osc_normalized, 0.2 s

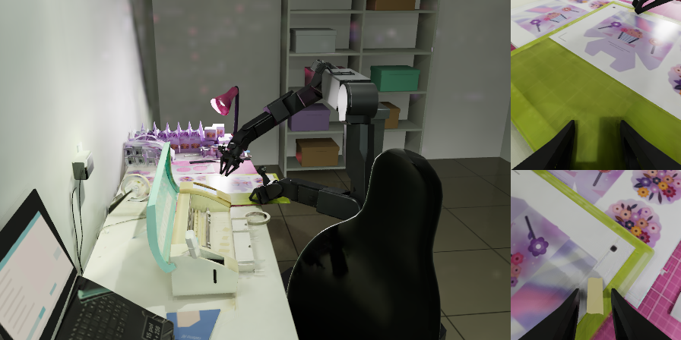R 446 -319 22, 48 39 -78, 66 -75 3, 32. L 329 -43 16, 59 -63 -50, -74 -68 -2, 45. Camera 502 1789 805, -9 -94 -34, -100 9 0

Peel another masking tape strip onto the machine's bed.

[-0.004, 0.001, 0.000, 0.001, 0.000, 0.007, 0.52, -0.003, 0.000, 0.000, 0.000, 0.000, -0.008, 0.09]
